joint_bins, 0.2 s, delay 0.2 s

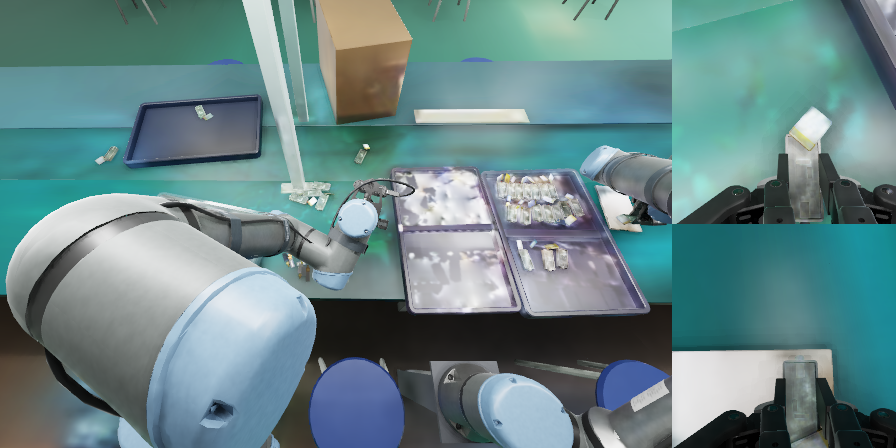R joints -124 -128 -91 -40 70 61, 465 -890 38, -5 -39 -92, -99 13 0, 22. L joints -120 -116 -124 -1 96 -11, 465 -81 33, 46 -15 -88, -30 -95 0, 22. Camera 77 -2 766, 45 1 -89, 0 -100 -1

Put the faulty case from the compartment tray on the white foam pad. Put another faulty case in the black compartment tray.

128 127 128 129 128 128 11 128 127 128 129 128 128 12
